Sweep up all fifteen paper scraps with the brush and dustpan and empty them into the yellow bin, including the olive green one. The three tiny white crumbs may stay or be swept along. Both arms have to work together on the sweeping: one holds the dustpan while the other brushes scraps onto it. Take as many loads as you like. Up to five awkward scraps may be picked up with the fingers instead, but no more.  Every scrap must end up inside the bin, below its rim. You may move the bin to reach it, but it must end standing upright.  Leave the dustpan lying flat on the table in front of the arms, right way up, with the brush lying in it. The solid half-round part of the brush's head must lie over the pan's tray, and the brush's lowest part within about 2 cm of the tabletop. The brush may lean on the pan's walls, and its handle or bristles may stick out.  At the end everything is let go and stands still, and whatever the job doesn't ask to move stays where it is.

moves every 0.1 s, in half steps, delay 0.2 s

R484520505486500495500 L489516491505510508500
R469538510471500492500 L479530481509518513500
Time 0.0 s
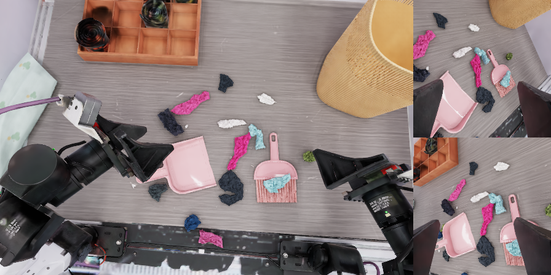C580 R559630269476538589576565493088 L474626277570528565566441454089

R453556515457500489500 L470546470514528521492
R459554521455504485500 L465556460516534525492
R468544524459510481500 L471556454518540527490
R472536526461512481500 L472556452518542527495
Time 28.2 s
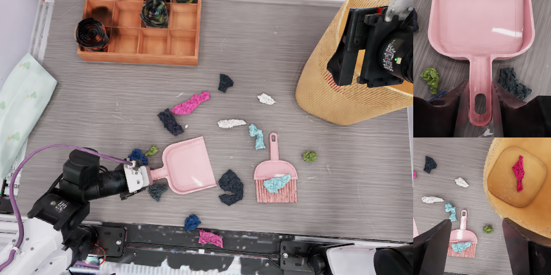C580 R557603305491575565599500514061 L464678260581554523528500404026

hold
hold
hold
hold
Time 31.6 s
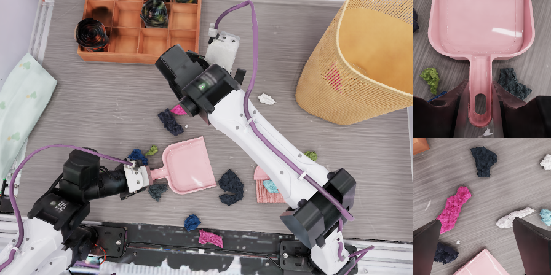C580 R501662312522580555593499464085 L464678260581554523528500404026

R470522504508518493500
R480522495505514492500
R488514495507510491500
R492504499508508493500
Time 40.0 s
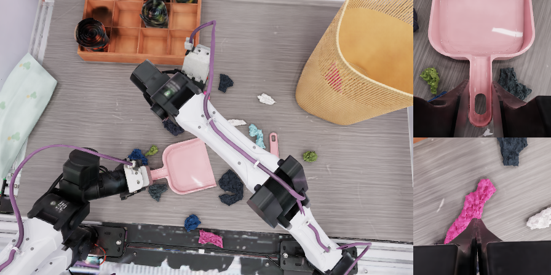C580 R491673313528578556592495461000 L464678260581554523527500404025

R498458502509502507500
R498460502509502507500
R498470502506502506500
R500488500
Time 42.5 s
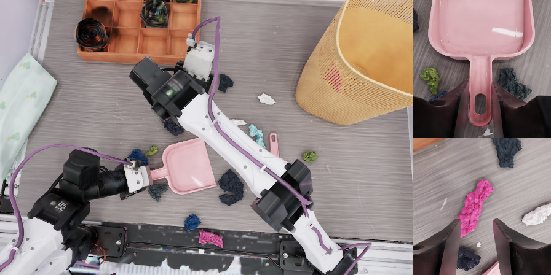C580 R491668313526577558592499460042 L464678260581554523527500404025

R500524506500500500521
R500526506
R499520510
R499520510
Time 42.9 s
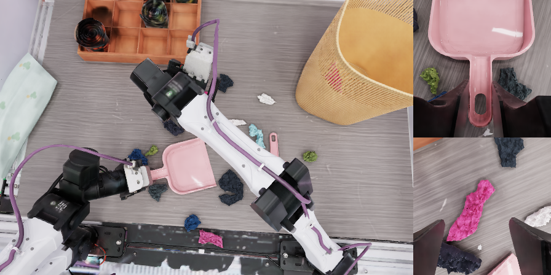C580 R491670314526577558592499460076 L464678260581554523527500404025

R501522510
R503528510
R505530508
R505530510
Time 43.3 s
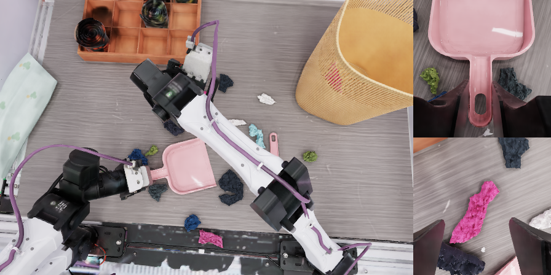C580 R490671314525577559592500460076 L464678260581554523527500404025

R507530510
R507528510
R507530510
R507530510
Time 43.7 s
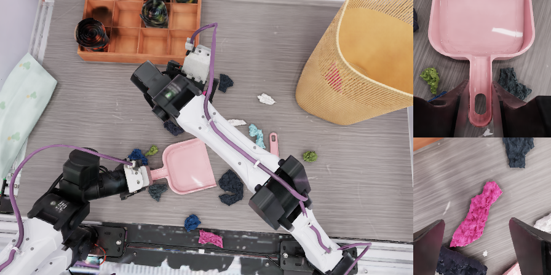C580 R489674315525577559592500460076 L464678260581554523527500404025

R509530509
R509530507
R509530507
R509528507
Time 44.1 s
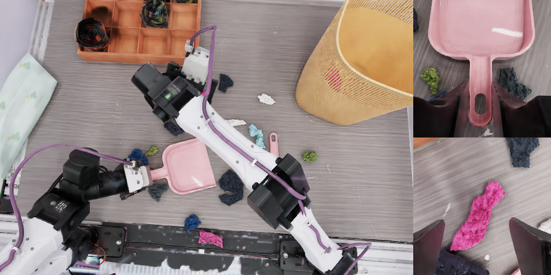C580 R489677315525577559592500460076 L464678260581554523527500404025

R508530505
R510530505
R508526505
R509528507
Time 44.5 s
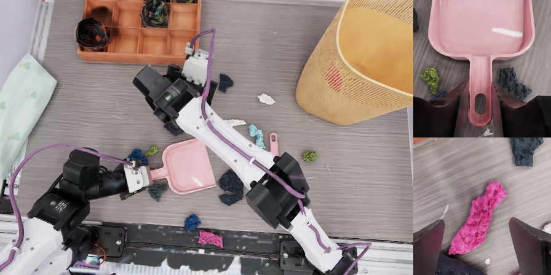C580 R489679315525577559592500460076 L464678260581554523527500404025

R509528507
R508528505
R510530505
R510530505
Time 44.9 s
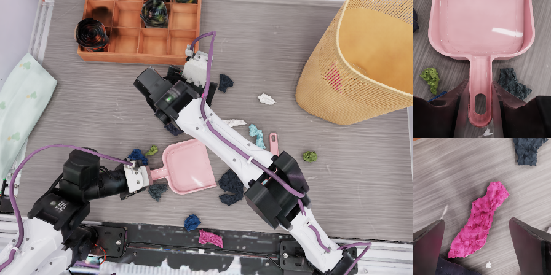C580 R489682315525577559592500460076 L464678260581554523527500404025

R511528507
R508530505
R508530505
R508530505
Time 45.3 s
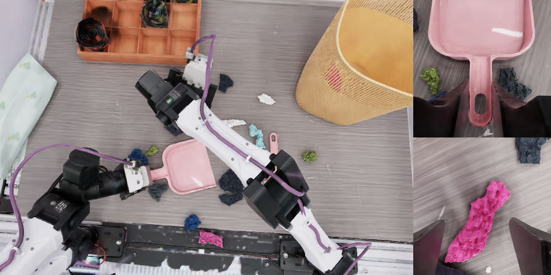C580 R489684315525577559592501460076 L464678260581554523527500404025

R510530505
R510530505
R510530505
R500500500500500500500
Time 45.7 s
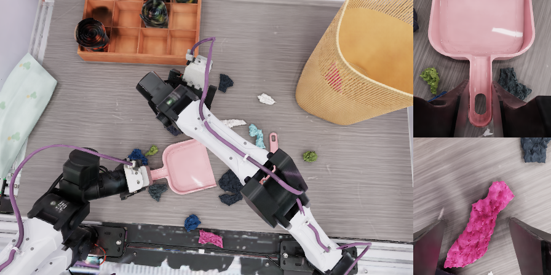C580 R488686316525577559592501460076 L464678260581554523527500404025

R500500500
hold
R504500502
R504500502
R504498502
R504498502500500500494
R504498502500500500494
R502498502500500500488
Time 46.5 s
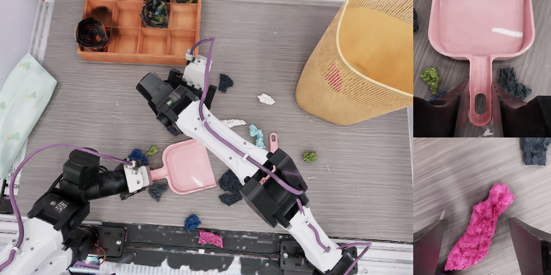C580 R489686316525576560592501460075 L464678260581554523527500404025

R502498500500500500488
R500498500500500500488
R500498500500500500488
R500498500500500500488
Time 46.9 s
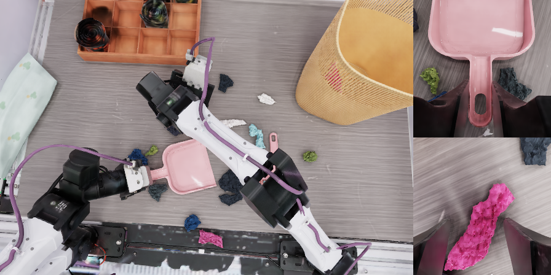C580 R489686316525576560592501460060 L464678260581554523527500404025

R500498500500500500488
R500498500500500500488
R500498500500500500488
R500498500500500500488
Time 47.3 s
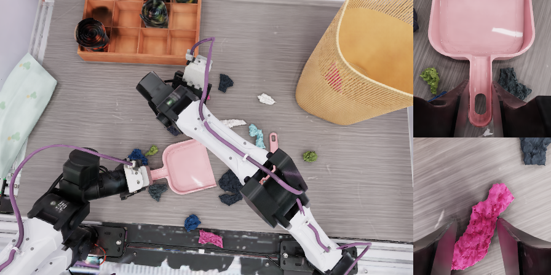C580 R489686316526576560592500460044 L464678260581554523527500404025

R498498500500500500488
R498498502500500500488
R498498502500500502488
R498498502500500502488
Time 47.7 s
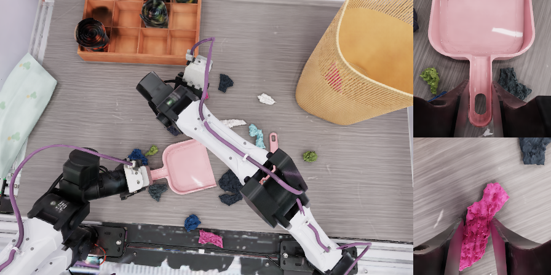C580 R489686316526576560592500460032 L464678260581554523527500404025

R498498502500500502494
R496498502500500502494
R496498502500500502494
R496498502500500502504
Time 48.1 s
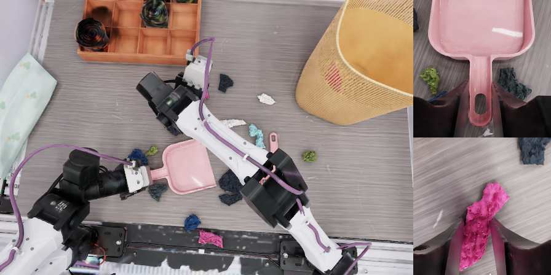C580 R489686316526576559592500460032 L464678260581554523527500404025

R498488500
R498478498
R500452498
R500428498
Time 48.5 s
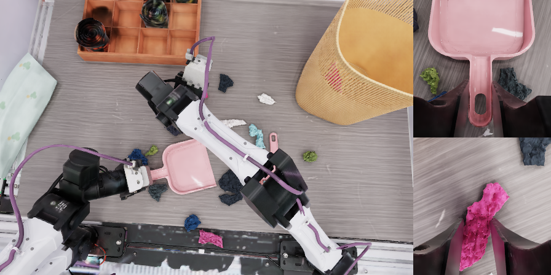C580 R489685316526576560592500460032 L464678260581554523527500404025

R502410496
R504400494
R509432489
R513474485493500492500
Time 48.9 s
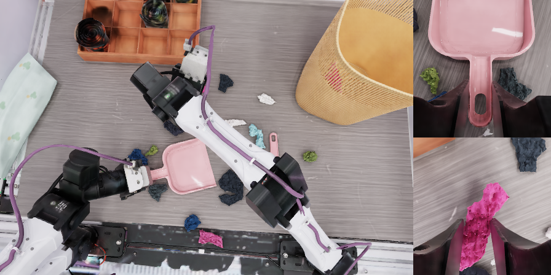C580 R487671318523575562592504460032 L464678260581554523527500404025

R519520479489500489500
R515530481489500489500
R511526489491500493500
R509524491494500494500
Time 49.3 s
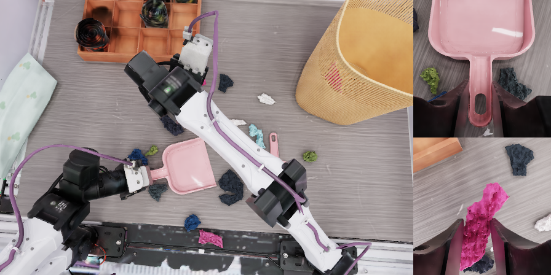C580 R488665317523575562592504460032 L464678260581554523527500404025

R506520494496500496500
R502516494
R498506498
R496498502
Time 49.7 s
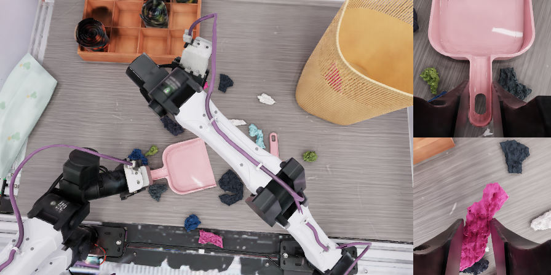C580 R489668316526576559592500460032 L464678260581554523527500404025

R496496504
R496496502
R496496502
R498496502
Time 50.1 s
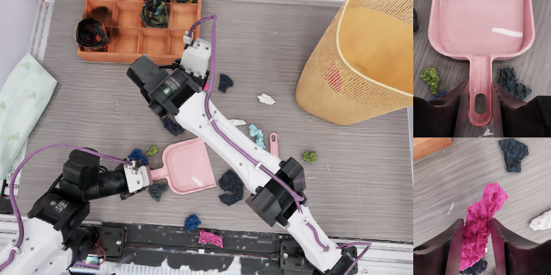C580 R489668316526576560592500460032 L464678260581554523527500404025

R498492502
R498494500
R498494500
R500494500
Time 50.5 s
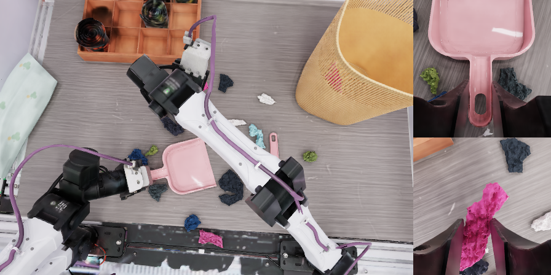C580 R489669316526576560592500460032 L464678260581554523527500404025

R500494500
R500494500
R500494500
R500494500
R500494500
R500494500
R500494500
R521452488502498498500 L496462498502500494490
R540412475504494498500 L494422498503500488490
R552388468506492498500 L474418498503494488490
R552374468510490497500 L460422505505490488490
R546382477510490497500 L448448500501488492490
R537432483503492492500 L461474491496494494490
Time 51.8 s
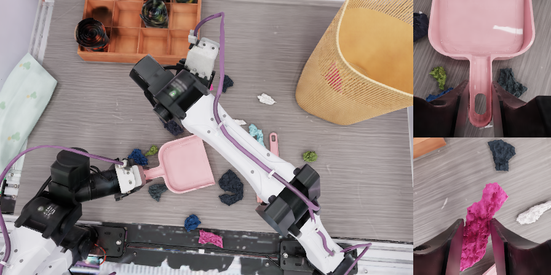C580 R493655312523575562592503462032 L461668262582549530533503406025

R541454483501492488500 L463482491498494496490
R549458478499492484500 L462480495502494494490
R554440474501492484500 L450476502506490494490
R547434481503494490500 L460474505506492496490
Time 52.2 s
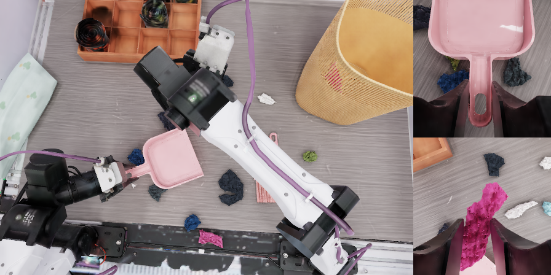C580 R498645309521574564593504465032 L453668261579550535541499409025

R551426478505494490500 L464476501506496496490
R555430478505494488500 L464478499506496494490
R560428476505492486500 L454478501506492494490
R553442480503494486500 L466480500506494494490
